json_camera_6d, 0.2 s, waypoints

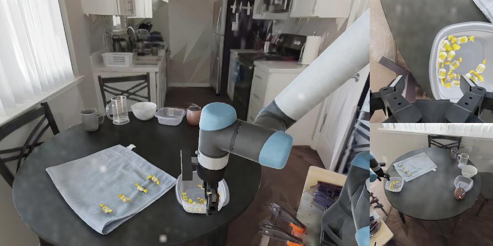R 66 220 637, -2 83 56, -4 -56 82, 85. Camera 551, 1 -91 -41
{"arm": {"position": [0.066, 0.220, 0.637], "rotation": [-0.999, 0.009, -0.046, -0.043, -0.564, 0.825], "gripper": 0.085}}

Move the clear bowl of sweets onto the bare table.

{"arm": {"position": [0.065, 0.218, 0.637], "rotation": [-0.999, 0.005, -0.044, -0.039, -0.565, 0.824], "gripper": 0.085}}
